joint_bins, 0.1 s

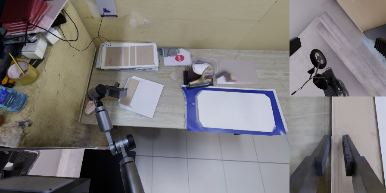R joints 149 -114 -98 -40 -38 83 35, 592 -187 23, 49 -38 -79, -31 -92 26, 16. L joints -155 -48 102 -130 -90 143 -24, 339 477 339, 31 0 -95, -63 -74 -21, 92. Camera 216 -367 886, 35 4 -94, 4 -100 -2

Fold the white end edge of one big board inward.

135 126 127 143 126 127 133 41 128 128 128 128 128 128 128 255
